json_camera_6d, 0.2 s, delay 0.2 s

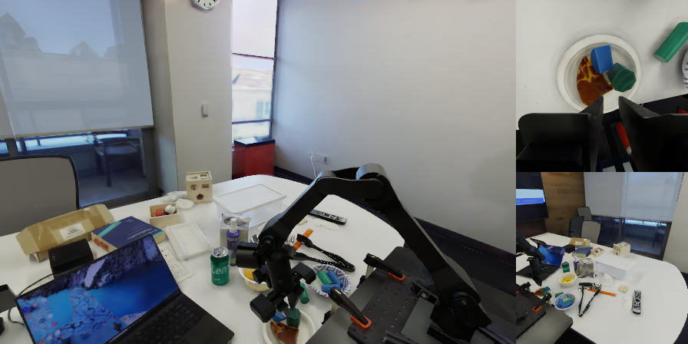R 83 371 675, 20 91 36, 78 -37 50, 18. Camera 664, 4 -94 -34
{"arm": {"position": [0.083, 0.371, 0.675], "rotation": [-0.594, -0.181, 0.784, 0.779, -0.373, 0.504], "gripper": 0.018}}

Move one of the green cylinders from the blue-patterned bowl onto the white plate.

{"arm": {"position": [0.103, 0.360, 0.726], "rotation": [-0.382, -0.334, 0.861, 0.908, -0.310, 0.283], "gripper": 0.019}}
